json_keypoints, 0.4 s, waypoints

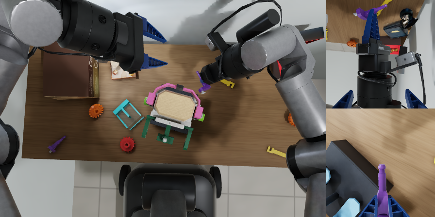R 433 -104 120, -8 40 -91, 39 -83 -40, 10. L 459 26 340, -1 -67 -74, 99 7 -8, 53. Camera 292 5 858, 6 4 -100, 1 -100 -4
{"right": {"points": [442.9, -152.2, 229.8, 427.2, -91.6, 126.3, 438.9, -116.6, 114.3]}, "left": {"points": [460.6, 107.1, 429.1, 495.3, 28.9, 337.5, 423.1, 23.8, 343.3]}}

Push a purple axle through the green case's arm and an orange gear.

{"right": {"points": [445.3, -153.0, 237.4, 431.8, -94.0, 133.3, 438.0, -111.0, 124.7]}, "left": {"points": [461.2, 95.1, 446.5, 497.0, 13.0, 358.5, 423.0, 11.0, 361.4]}}
